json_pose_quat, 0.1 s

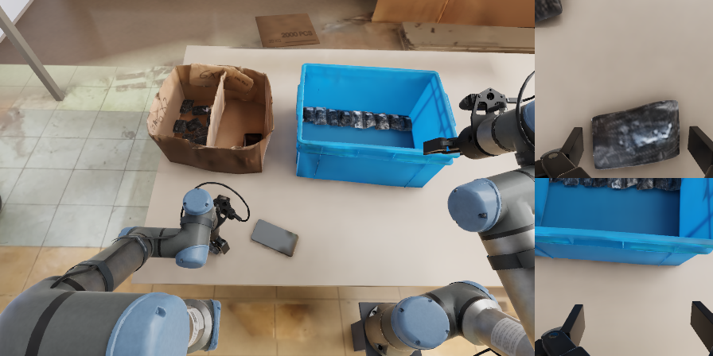R 369 -411 417, 46 1 -89, 1 -100 0, 88. L 269 212 12, 0 0 -100, -64 -77 0, 87. Camera -99 43 1022, 53 -2 -85, 0 -100 2
{"right": {"position": [0.369, -0.411, 0.417], "rotation": [0.001, -0.971, -0.006, -0.239], "gripper": 0.088}, "left": {"position": [0.269, 0.212, 0.012], "rotation": [0.000, -0.941, 0.338, -0.003], "gripper": 0.087}}

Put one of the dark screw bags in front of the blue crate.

{"left": {"position": [0.268, 0.212, 0.010], "rotation": [0.000, -0.941, 0.340, -0.003], "gripper": 0.048}}
